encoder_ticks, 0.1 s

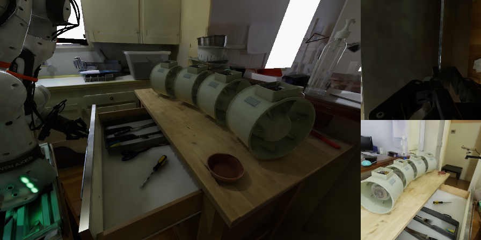R joints 29 32 44 -153 -84 103 80, 222 221 -126, 72 -39 -57, -57 14 -81, 21. Camera 141 -597 321, 60 66 -45, 75 -66 3
2372,2408,2546,306,1091,3222,2963,21

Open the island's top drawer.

2387,2413,2551,308,1112,3205,2973,0
